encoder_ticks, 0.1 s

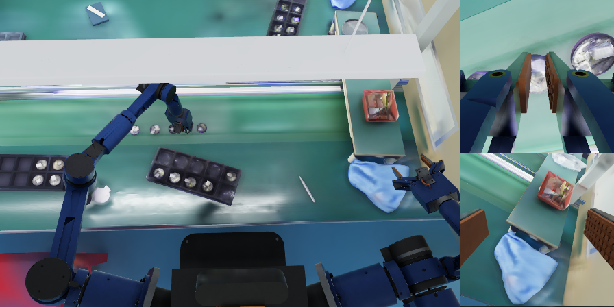R joints 85 -89 -152 76 116 -35, 324 -506 358, 80 3 -60, 30 -89 35, 75. L joints 5 79 -28 77 -70 -12, 611 186 29, 10 -4 -99, 31 95 0, 12. Camera -14 21 1295, 38 -1 -93, -2 -100 0
3015,1040,317,2911,3372,1652,75,2106,2951,1724,2929,1250,1912,12

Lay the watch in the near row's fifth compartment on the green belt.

3015,1040,317,2911,3372,1652,75,2109,2953,1725,2931,1254,1912,31
